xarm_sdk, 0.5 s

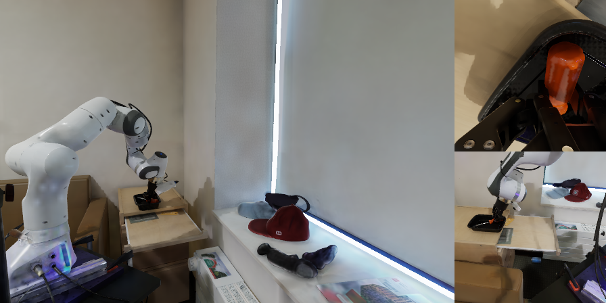R 690 265 38, 19 43 -88, -98 11 -16, 29. Camera -376 -828 539, 87 47 -13, 47 -88 2
arm.set_servo_cartesian([689.9, 265.4, 38.0, -169.5, 26.0, -91.5])
arm.set_gripper_position(274)

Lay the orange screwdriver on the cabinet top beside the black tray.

arm.set_servo_cartesian([681.4, 277.1, 87.8, -170.1, 25.9, -91.3])
arm.set_gripper_position(0)
